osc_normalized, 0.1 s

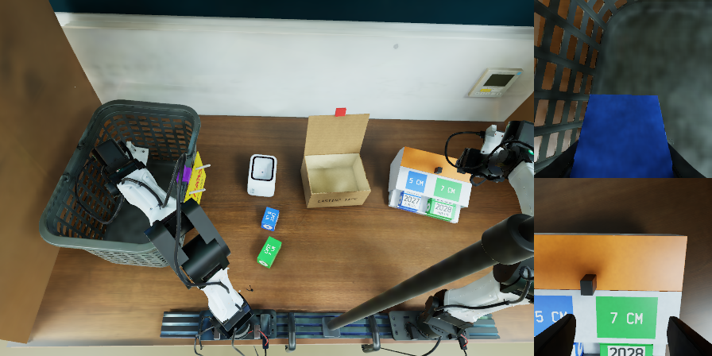R 396 -400 216, 55 -15 -82, -26 -97 0, 60. L 347 554 161, 47 30 -83, 10 -95 -28, 42. Camera -119 211 940, 54 -3 -84, 0 -100 4

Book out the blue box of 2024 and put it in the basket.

[0.000, 0.000, 0.000, 0.000, 0.000, 0.000, -0.20, 0.002, 0.006, -0.061, -0.019, 0.028, -0.002, 0.27]
